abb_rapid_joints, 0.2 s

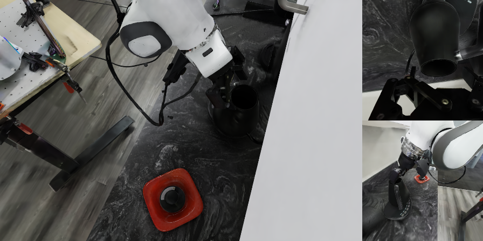R joints 21 39 5 -96 -9 171 16, 732 366 201, 51 27 -82, -30 94 12, 88. Camera 844 22 714, -30 33 -90, 75 66 -1
MoveAbsJ [21.2,39.1,5.3,-95.7,-8.6,171.0,16.3], vmax, fine, tool0;
g_MoveTo 87.7;

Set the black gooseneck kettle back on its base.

MoveAbsJ [21.6,44.4,5.2,-89.0,-8.6,170.4,16.0], vmax, fine, tool0;
g_MoveTo 87.8;
